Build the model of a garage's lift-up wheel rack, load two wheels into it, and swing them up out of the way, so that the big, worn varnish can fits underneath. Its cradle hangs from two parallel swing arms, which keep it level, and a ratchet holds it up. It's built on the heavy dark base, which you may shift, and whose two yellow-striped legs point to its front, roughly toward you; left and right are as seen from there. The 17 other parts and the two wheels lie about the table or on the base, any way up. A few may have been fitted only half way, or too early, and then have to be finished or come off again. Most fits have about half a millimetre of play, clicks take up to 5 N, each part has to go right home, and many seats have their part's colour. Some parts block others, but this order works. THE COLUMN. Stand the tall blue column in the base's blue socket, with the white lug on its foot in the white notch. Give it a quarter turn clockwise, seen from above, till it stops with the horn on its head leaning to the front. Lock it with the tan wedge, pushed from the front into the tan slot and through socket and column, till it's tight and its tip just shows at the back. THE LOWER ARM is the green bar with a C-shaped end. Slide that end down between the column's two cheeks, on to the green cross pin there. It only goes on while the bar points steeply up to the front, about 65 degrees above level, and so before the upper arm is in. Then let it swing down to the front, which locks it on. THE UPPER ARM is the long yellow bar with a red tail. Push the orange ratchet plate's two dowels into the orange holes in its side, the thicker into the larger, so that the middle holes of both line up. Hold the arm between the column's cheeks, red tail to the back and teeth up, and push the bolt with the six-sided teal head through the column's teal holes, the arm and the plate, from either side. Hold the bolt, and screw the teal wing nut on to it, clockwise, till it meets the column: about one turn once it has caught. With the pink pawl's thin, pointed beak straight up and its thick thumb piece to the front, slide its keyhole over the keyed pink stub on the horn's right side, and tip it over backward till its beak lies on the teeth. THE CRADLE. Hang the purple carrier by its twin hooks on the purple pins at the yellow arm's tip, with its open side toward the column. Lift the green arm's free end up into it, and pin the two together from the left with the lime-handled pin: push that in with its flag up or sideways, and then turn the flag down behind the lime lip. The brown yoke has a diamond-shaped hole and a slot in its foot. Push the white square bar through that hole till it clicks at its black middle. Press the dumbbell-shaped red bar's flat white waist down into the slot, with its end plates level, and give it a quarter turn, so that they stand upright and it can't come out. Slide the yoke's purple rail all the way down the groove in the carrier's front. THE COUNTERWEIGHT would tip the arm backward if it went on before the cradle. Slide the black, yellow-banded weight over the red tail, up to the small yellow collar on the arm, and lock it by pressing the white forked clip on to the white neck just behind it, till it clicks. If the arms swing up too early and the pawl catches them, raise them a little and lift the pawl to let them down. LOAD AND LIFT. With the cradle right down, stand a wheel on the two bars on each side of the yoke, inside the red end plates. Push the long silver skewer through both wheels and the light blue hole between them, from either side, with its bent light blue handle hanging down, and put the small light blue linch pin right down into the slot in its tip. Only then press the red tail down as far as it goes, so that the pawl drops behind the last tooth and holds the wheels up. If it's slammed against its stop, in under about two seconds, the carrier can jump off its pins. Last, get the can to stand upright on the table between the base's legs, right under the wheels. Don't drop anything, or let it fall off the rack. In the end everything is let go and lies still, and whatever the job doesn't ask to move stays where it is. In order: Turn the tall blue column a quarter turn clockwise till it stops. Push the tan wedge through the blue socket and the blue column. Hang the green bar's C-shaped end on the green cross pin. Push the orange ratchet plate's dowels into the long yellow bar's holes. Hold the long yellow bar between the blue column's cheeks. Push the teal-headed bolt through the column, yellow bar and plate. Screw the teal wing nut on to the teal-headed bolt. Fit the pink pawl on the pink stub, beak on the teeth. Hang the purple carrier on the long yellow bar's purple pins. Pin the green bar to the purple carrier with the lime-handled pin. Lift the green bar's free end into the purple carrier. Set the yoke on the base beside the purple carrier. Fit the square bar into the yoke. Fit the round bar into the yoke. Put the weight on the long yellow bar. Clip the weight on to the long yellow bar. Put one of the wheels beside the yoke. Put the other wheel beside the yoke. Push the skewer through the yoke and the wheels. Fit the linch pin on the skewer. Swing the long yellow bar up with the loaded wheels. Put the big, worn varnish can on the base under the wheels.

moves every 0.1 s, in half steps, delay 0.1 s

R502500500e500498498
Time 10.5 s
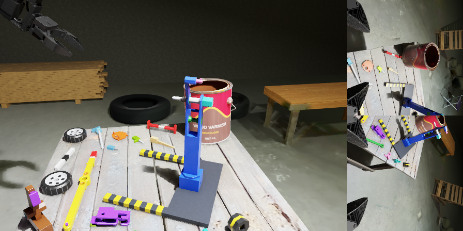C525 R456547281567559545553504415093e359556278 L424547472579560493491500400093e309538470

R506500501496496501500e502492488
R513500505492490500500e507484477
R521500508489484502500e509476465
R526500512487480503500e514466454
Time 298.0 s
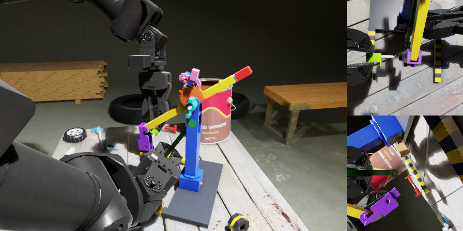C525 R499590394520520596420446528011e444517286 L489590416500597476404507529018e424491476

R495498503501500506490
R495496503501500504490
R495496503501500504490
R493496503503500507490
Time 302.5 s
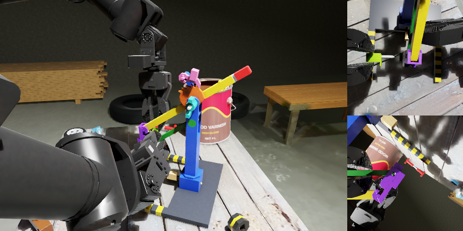C525 R493584396514514598443421520011e444515284 L489590416500597476404507529018e424491476

R495496503503500507490
R495496503
hold
hold
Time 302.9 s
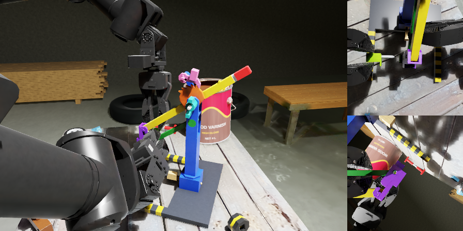C525 R492583396514513598445419519011e444514283 L489590416500597476404507529018e424491476

hold
hold
R500502500
R500502500498498498490
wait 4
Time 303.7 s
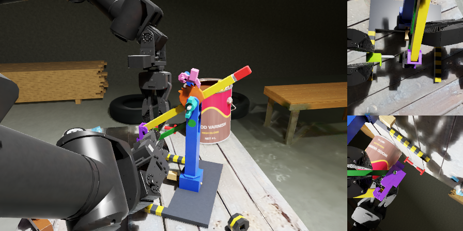C525 R492583396514514598444419519011e444514283 L489590416500597476404507529018e424491475

L496502491501500504490e506500491
L488504477502502511490e516502475
L487504473504502511490e518504471
L493504484501502506490e510504484
L499502494
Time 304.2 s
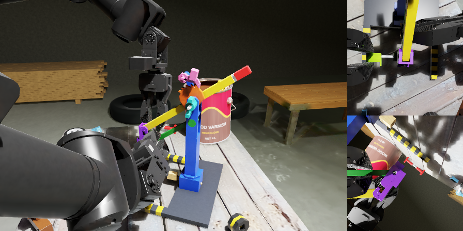C525 R492584396514514598444419519011e444514284 L487591413495597478405502530018e426491472

hold
L498504502
L496504501
L496504501
L496504499
hold
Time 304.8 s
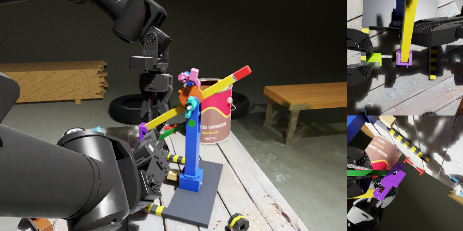C525 R492584396514514598444419519011e444514284 L487591412494597477405501530018e427491472

hold
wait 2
L500500500502500498490
L500500498
L499500494
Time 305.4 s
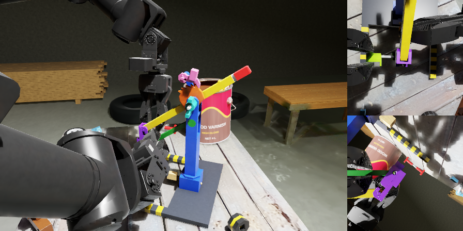C525 R492584396514514598444419519011e444514284 L486591412494597477405501530018e427491472

L502498492
L501496494
L499496494
L500496492
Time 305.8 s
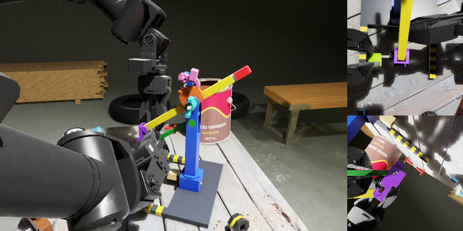C525 R492584396514514598444419519011e444514284 L486591412494597478405501530018e427491471

L500496492
L501496488
L499496485
L499496485
